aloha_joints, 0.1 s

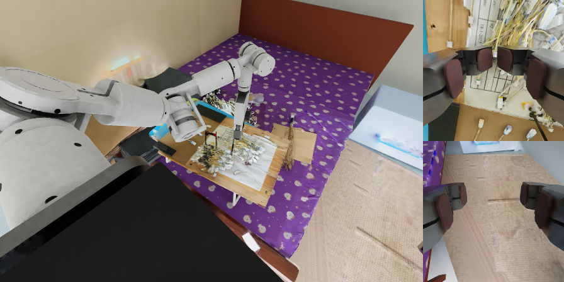R joints 110 -89 72 83 -10 -57 -158, 717 -437 -7, 73 -3 -68, -4 -100 0, 101. L joints -137 -83 118 -61 -27 100 40, 635 432 13, 1 -3 -100, -89 -45 0, 13. Torso joints 330. Base. Head 45 50. Camera 44 47 798, 46 45 -76, 70 -71 0
[-2.393, -1.441, 2.065, -1.063, -0.478, 1.752, 0.701, 0.13, 1.926, -1.546, 1.254, 1.443, -0.169, -1.000, -2.762, 1.00, 0.330, 0.000, 0.000, 0.000, 0.779, 0.869]

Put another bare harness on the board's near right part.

[-2.399, -1.441, 2.065, -1.071, -0.478, 1.768, 0.701, 0.13, 1.926, -1.546, 1.254, 1.443, -0.169, -1.000, -2.762, 1.00, 0.330, 0.000, 0.000, 0.000, 0.776, 0.870]
